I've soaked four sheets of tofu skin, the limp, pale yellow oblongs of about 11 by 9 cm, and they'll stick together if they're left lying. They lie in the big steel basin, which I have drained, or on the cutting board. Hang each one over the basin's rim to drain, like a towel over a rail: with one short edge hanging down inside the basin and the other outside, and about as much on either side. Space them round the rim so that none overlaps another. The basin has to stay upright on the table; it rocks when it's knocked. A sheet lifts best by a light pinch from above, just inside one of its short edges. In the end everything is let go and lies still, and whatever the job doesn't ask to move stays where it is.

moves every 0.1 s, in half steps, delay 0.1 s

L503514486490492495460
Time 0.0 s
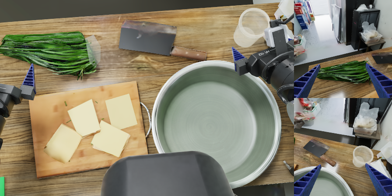C578 R570724334470560574593501536104e610695224 L414724321517528594598502482104e397692189

L508526471481486491460
L515536455471480486460
L514544445465474483465
L518544443463474481477
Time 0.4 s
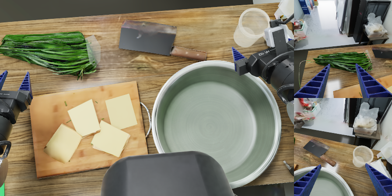C578 R570724334470560574593501536104e610695224 L415731314508544589600492495052e405699186

L518544443463474483491
L518542445463474483500
L522544446463474481500
L520544447463474483500
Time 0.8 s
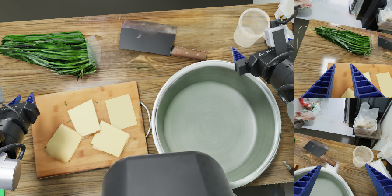C578 R570724334470560574593501536104e610695224 L418744299498571571595480524036e413706188

L522546446463474483500
L522546446463474483500
L520546445463474481500
L518548445463474481500
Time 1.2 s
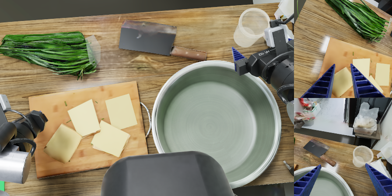C578 R570724334470560574593501536104e610695224 L422753288496586550586478545036e416709193

L518550443461474483500
L518550443461474483500e490500531
L518550443461474481500e480494527
L514550441461474483500
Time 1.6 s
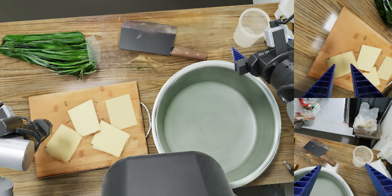C578 R570724334470560574593501536104e610695224 L426763276501597523572483567036e416711200

L516550443461474483500
L516544451467478485500e485494519
L511536459473480488500e471486514
L504526470481488493500
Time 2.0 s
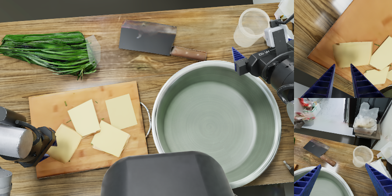C578 R570724334470560574593501536104e610695224 L430773264511599498557495582036e414711204

L503518480486492495500
L503508490492494497500e483490507
L502502496e484490503
hold
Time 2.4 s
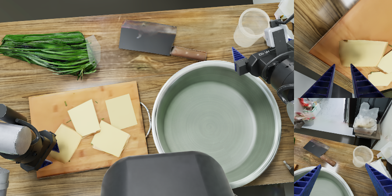C578 R570724334470560574593501536104e610695224 L431776260515598491552500586036e412710205

hold
hold
L500506502500502500500
L498512502
L498512500500502500500e472482504
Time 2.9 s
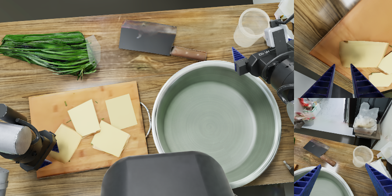C578 R570724334470560574593501536104e610695224 L430777261515598491552500585036e411709205

L498512500500504500500e464476505
L494514500
L498510500
L498506500e478484504
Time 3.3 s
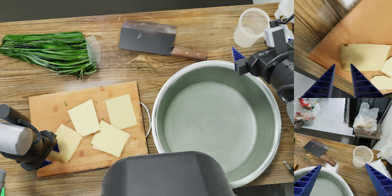C578 R570724334470560574593501536104e610695224 L430779261515598490554500584036e406706206

L500506500e473480506
L498506500
L500506500
L500506500
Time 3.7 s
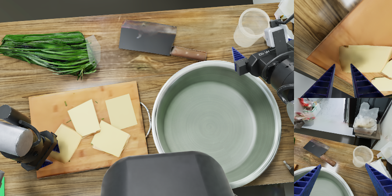C578 R570724334470560574593501536104e610695224 L430780261515598490554500584036e403704207

L500508500e483486507
L500508500e481484509
L496506500
L500500500
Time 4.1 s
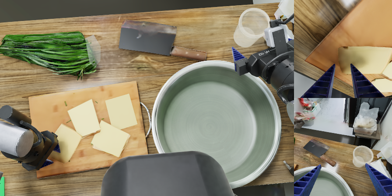C578 R570724334470560574593501536104e610695224 L430782261515598490554500584036e401702207

hold
hold
hold
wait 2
L500498500500500500465
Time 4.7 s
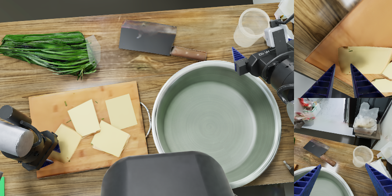C578 R570724334470560574593501536104e610695224 L430782261515598490554500584036e401702208

L500498500500500500465
L498500498500500500479
L500500500500500500492
L500500500500500500492
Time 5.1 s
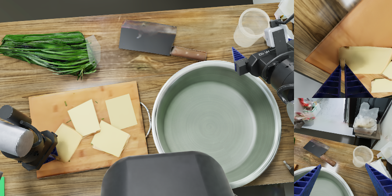C578 R570724334470560574593501536104e610695224 L430781261515598491554500584009e401702208

L500500500500500500492
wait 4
L510480505
L519458511
L536432527502504498492
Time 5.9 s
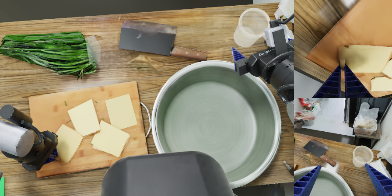C578 R570724334470560574593501536104e610695224 L431779261515598490554501584009e401701209

L546418534502508500492e476474556
L555410538504514500492e474468576
L559408537502520500492
L574418528502520500492
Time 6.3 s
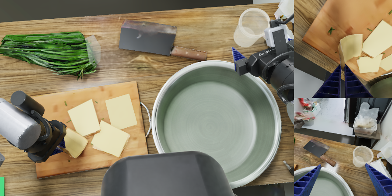C578 R570724334470560574593501536104e610695224 L441762266514598489559501581009e398698220

L589426521504520498492e515482591
L602448498502522498492e520482586
L602466484502522500492
L611476468500520500492
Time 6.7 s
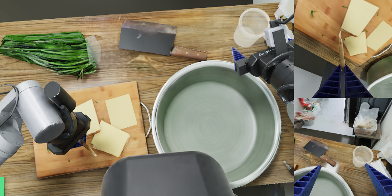C578 R570724334470560574593501536104e610695224 L463749267513598487570500571009e404695240

L611478470502520500492e554492578
L609480468500522500492e564490579
L609482468500520498492
L609482468502518498492
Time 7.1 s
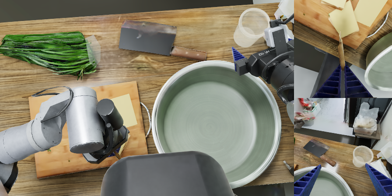C578 R570724334470560574593501536104e610695224 L486744260511598486579500561009e418695255

L607482468502518500492e595482565
L584486476500516502492e576472556
L561490483500512502492
L531496492
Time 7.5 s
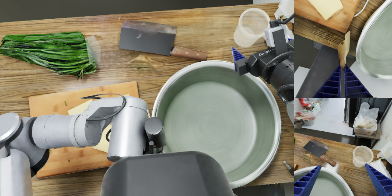C578 R570724334470560574593501536104e610695224 L504742255509598485585500553009e433693264

L508498499e503490508
Le494490506
hold
hold
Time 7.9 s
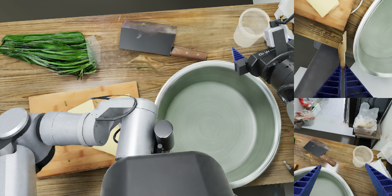C578 R570724334470560574593501536104e610695224 L505741254509598485585500552009e436692266

hold
hold
hold
hold
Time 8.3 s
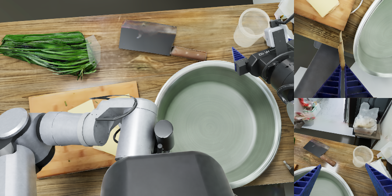C578 R570724334470560574593501536104e610695224 L505741255509598485585500552009e436692266

hold
hold
hold
hold
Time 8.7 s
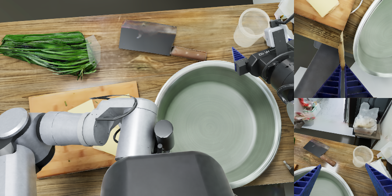C578 R570724334470560574593501536104e610695224 L505741255509598485585500552009e436691266

hold
hold
hold
hold
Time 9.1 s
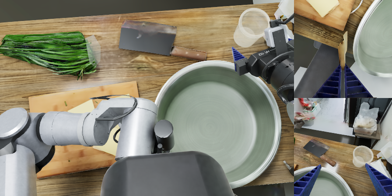C578 R570724334470560574593501536104e610695224 L505741255509598485585500552009e436691266

hold
hold
hold
hold
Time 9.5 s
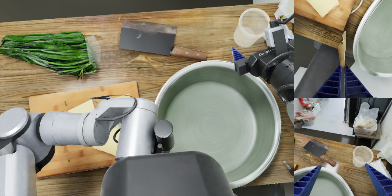C578 R570724334470560574593501536104e610695224 L505741255509598485585500552009e436691266

hold
hold
hold
hold
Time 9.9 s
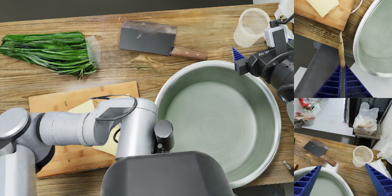C578 R570724334470560574593501536104e610695224 L505741255509598485585500552009e436691266

hold
hold
hold
hold
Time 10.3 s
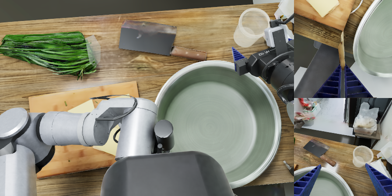C578 R570724334470560574593501536104e610695224 L505741255509598485585500552009e436691266

hold
hold
hold
hold
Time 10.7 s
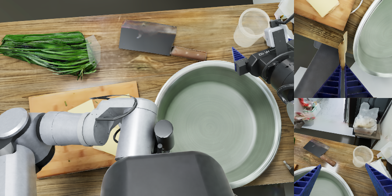C578 R570724334470560574593501536104e610695224 L505741255509598485585500552009e436691266

hold
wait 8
L521502514
L540504527
L553508536e538466529
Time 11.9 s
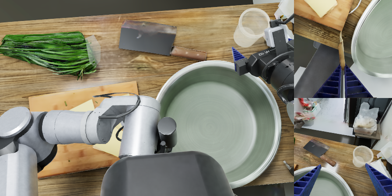C578 R570724334470560574593501536104e610695224 L508742256509598484585501552009e438690267

L557512538e540456531
L549526538
L544538529
L535546521
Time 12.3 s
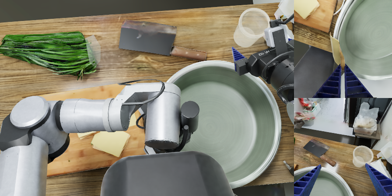C578 R570724334470560574593501536104e610695224 L519746264509598485585500552009e447685272

L529546516e521482510
L513538509e509480511
L499530508
L498518502500500500514
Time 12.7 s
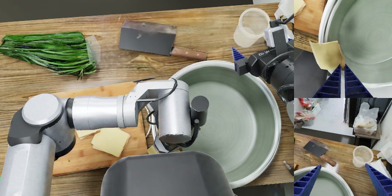C578 R570724334470560574593501536104e610695224 L524754267509598485585500553009e451684272

L500506498500500500513
L502500498500500500509
hold
hold
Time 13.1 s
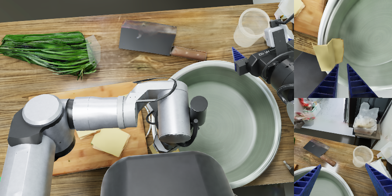C578 R570724334470560574593501536104e610695224 L523755267509598485585500553020e451684272

hold
hold
hold
hold
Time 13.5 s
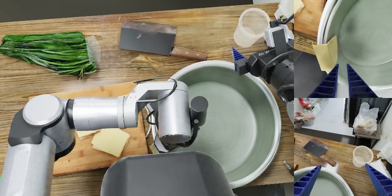C578 R570724334470560574593501536104e610695224 L524755267509598485585500553020e451684272

hold
hold
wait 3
L500492500502514498500
L500484500504530498500
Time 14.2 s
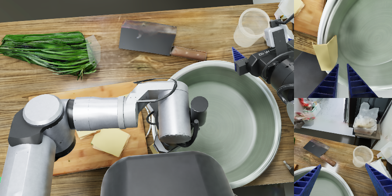C578 R570724334470560574593501536104e610695224 L523755267509598485586500551020e452684272

L498476502506544498500
L496474502506552498500
L486480505508554499506e507456519
L477488506508554499506e499456518
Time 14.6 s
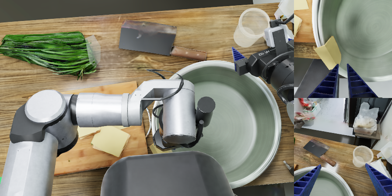C578 R570724334470560574593501536104e610695224 L523751266506599486598497519021e453680274

L469494512508554501500
L469496510508554499500
L467496510508554499500
L467496508508554499500
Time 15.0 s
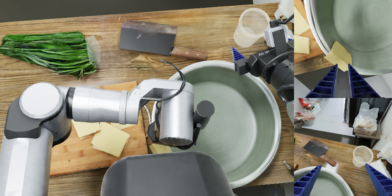C578 R570724334470560574593501536104e610695224 L517750268502599490597496478026e452674277

L467496508508554499500
L467498508508556499500
L475504506508556499500
L482512505506554498500
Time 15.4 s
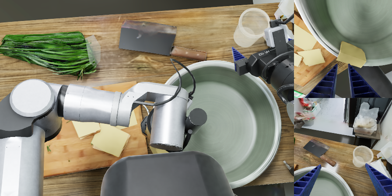C578 R570724334470560574593501536104e610695224 L510749270500600495580497440026e448671278

L490516503506544500500
L496518502506536500500
L502514498504526498500
L500510498502518498500
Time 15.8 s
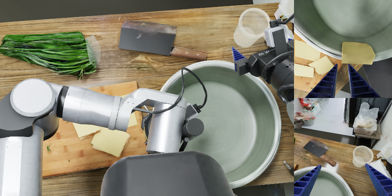C578 R570724334470560574593501536104e610695224 L508753270499600499558500418026e448670278

L500504500500510500500
hold
hold
hold
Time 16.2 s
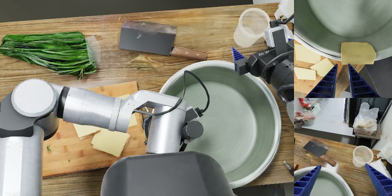C578 R570724334470560574593501536104e610695224 L508754270499600499553500415026e448671278

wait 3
L500506498
L500512498
L500510500
L500512500
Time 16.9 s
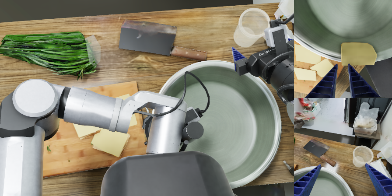C578 R570724334470560574593501536104e610695224 L508755270499600500552500415026e448671278

L500514498
L500510496
L500504498500500500474
L500502500500500500474
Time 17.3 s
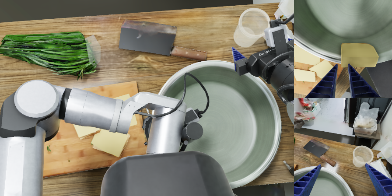C578 R570724334470560574593501536104e610695224 L508756270499600500552500415019e449672278

L500502500500500500488
L500502500500500500492
L500502500500500498492
L500502500500500498492
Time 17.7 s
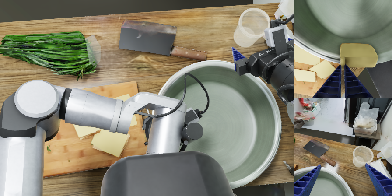C578 R570724334470560574593501536104e610695224 L508757270499600500552500415009e449672277

hold
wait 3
L500494500
L502488500
L502484500
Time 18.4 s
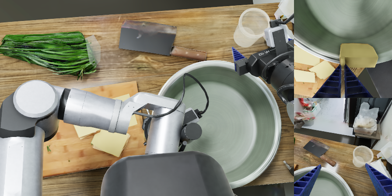C578 R570724334470560574593501536104e610695224 L508756270500600500552500415009e448672278

L502482500
L500486502
L500486502
L498486500
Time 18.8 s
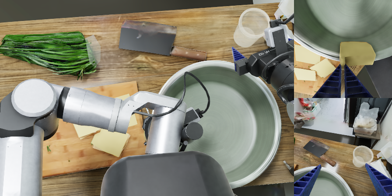C578 R570724334470560574593501536104e610695224 L508753270500600500552500415009e448670278

L498484500
L498486500
L494492498
L490498495
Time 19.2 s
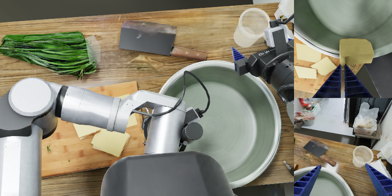C578 R570724334470560574593501536104e610695224 L508751269500600500552500415009e447669278

L488500493
L490500495
L494506498
L496512498
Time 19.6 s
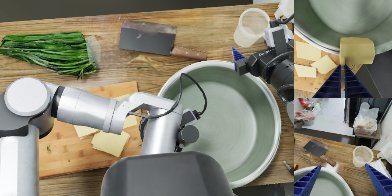C578 R570724334470560574593501536104e610695224 L506751268500600500552500415009e446669278

L496514496
L498514498
L498514500
L500510500
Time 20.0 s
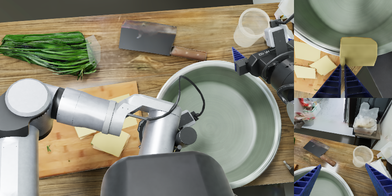C578 R570724334470560574593501536104e610695224 L505754268500600500552500415009e445670278

L500506500500498502514
L502502500500498502513
L500500500500500500509
hold
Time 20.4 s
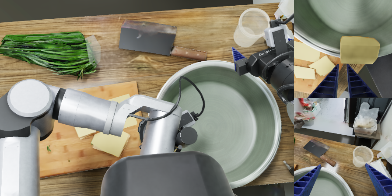C578 R570724334470560574593501536104e610695224 L505755268499600500552500415020e446671278

hold
hold
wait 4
R534500501 L500470502502500496500
R570500501 L500440502505502492500
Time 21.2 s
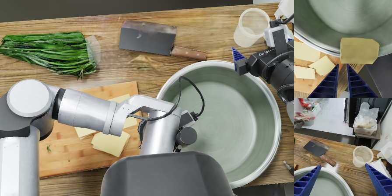C578 R571724334469560574593501537104e611694223 L505753268500600500553500415020e442670277

R592502503 L462466525509506485515
R590502503 L424508544509508481515
R554502502 L403540543507506484508
R522502502 L404550543507506484500
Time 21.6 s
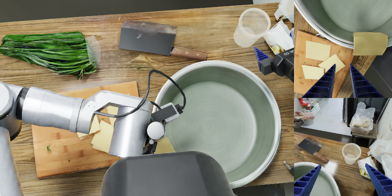C578 R586724335470560574593501537104e614690220 L495750275512599506549500413034e427667275

L405556541505504486500
L404556545505502486500e401512428
L402556547507502486500e415510425
L402556549507502484500
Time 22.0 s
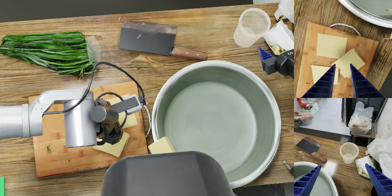C578 R587724335470560574593501536104e615690220 L476761285524597511543500410034e405668262

L404556551507504484500
L398558552507500486500
L410548543505500490500
L423540536505500492500
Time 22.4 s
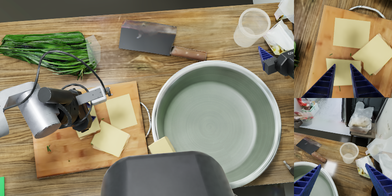C578 R587724335470560574593501536104e615689220 L458772295536592515539500408034e394668251

L446530528505500492500
L456524521
L479510512
L496502506
